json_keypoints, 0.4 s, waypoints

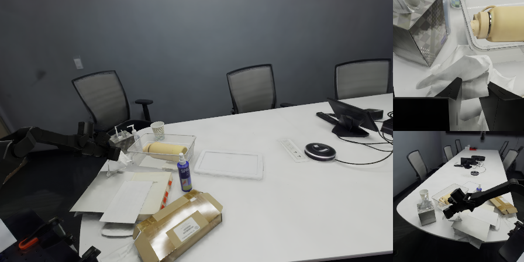R 573 283 132, 73 8 -68, 12 -99 1, 13. Camera 125 -539 639, 73 51 -46, 53 -84 -10
{"arm": {"points": [485.9, 273.2, 213.3, 571.2, 299.7, 131.5, 575.3, 266.5, 131.7]}}

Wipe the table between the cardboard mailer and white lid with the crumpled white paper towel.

{"arm": {"points": [495.6, 175.8, 273.4, 583.5, 193.4, 192.4, 584.5, 165.7, 192.3]}}
